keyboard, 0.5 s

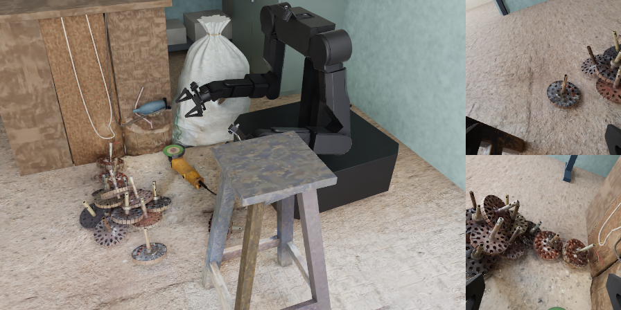R -226 910 1703, -86 35 -37, -48 -28 83, 99. L -36 907 1284, -85 35 -39, -30 29 91, 99. Base. Camera 1298, 0 56 83, 100 0 0

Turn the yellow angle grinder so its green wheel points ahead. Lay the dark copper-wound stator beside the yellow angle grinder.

R> a21 f9 w18 k7 e7 l3 x1 B 4 0 0.1
